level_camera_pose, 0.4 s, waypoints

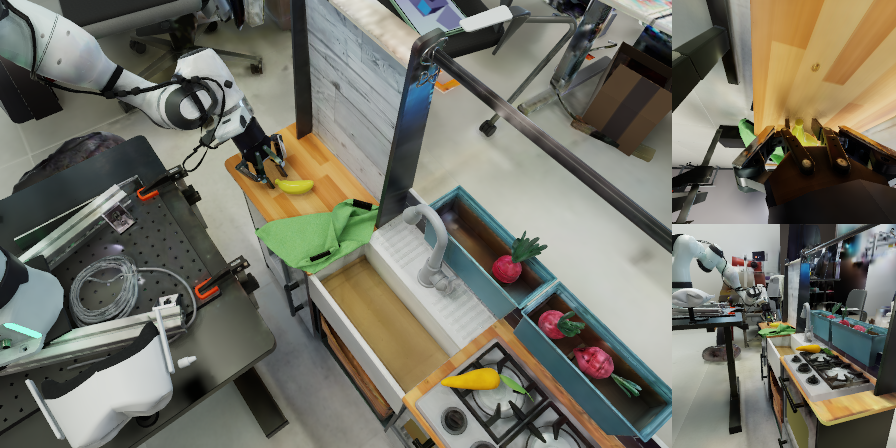R -154 953 680, 43 83 -36, 64 0 77, 40. Camera 970, -1 87 50, 100 1 0
R461738420543583464564500577040

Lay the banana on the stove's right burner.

R461738419543583464564500576040
